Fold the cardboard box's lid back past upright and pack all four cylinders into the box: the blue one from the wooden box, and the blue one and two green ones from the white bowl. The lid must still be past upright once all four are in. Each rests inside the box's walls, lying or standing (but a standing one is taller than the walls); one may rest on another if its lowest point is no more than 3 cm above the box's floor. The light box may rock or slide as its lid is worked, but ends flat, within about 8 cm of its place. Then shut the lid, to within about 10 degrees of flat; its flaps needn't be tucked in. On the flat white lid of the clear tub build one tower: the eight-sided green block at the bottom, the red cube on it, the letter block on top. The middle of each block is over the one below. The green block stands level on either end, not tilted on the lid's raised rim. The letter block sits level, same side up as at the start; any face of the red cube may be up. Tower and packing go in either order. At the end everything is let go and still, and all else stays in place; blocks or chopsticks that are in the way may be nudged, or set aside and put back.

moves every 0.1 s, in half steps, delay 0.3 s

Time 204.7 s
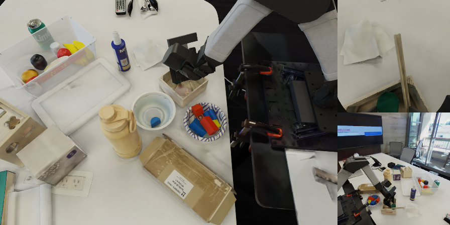C563 R515668378478568570596500529052

R482484507506502506500
R482484507506500506500
R480484506506500506500
R483486506504500504500
R484486504
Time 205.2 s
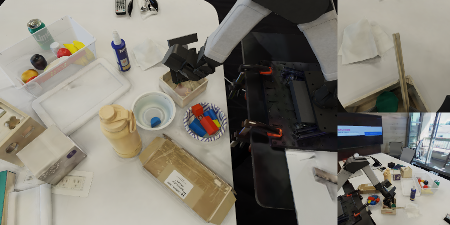C563 R515668378479568570596500529052

R487488501
R493492499
R496494499
R494494500
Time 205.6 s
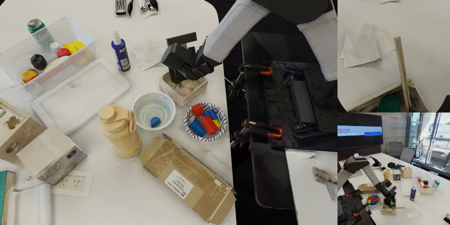C563 R514667379479567571596501528052

R496494501
R496496501
R499496501
hold
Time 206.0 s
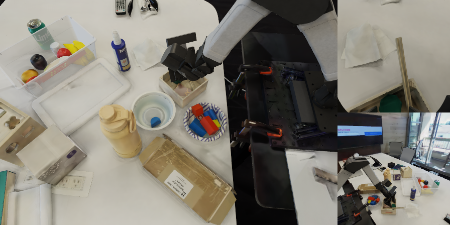C563 R513667379478567571596501528052

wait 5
R500504494496500501492
R500510489492500503492
R501514484489500503500
R503516483487500501500
R504518482487500501500
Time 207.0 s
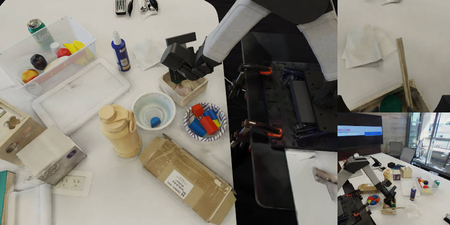C563 R513667379478567571596501529044

R506520480486502503500
R507522479484502501500
R508522480486502500500
R508520483489502500500
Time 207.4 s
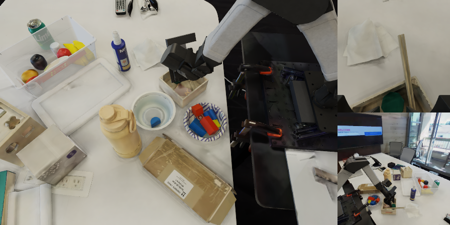C563 R512668378477569569596503530043

R507516487492502500500
R507516490493502499500
R508516491493502499500
R508514491493502499500
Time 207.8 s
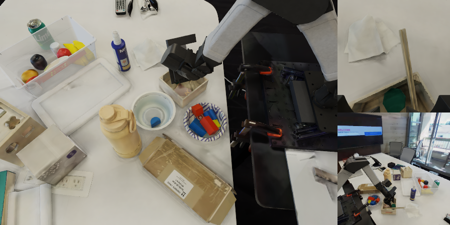C563 R512669376476571566595505529043

R507514493
R507512496
R506510497
R507510499
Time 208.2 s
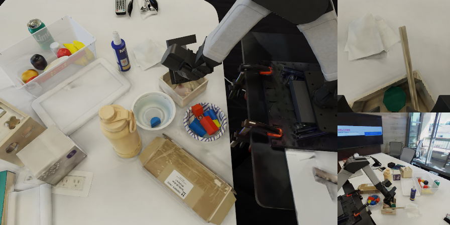C563 R512669375476572565596505529043

R506508500
R503504500
hold
hold
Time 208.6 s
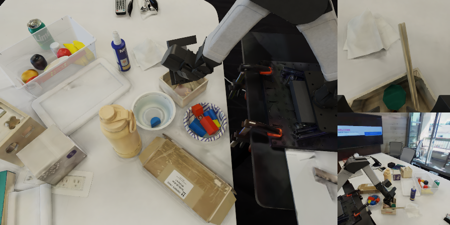C563 R513670375477573564596506528043

hold
R500500500501500501521
R500500500501500501521
R501500501500500500509
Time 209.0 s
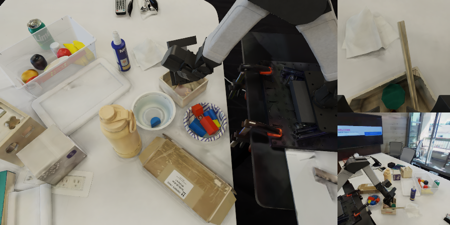C563 R513671375477573564596505528043

hold
hold
hold
hold
